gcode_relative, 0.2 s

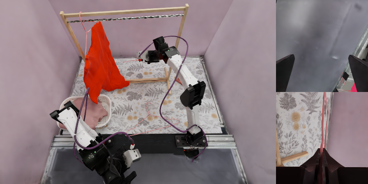R 500 -47 261, 51 51 -69, 77 9 63, 3. L -179 97 189, -3 -58 -82, -84 -43 34, 93. Camera -190 25 961, 51 2 -86, 0 -100 -2

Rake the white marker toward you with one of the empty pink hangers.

T1 G91 G1 X-17.1 Y-1.8 Z2.4 A-0.3 B0.9 C0.1 S0.0
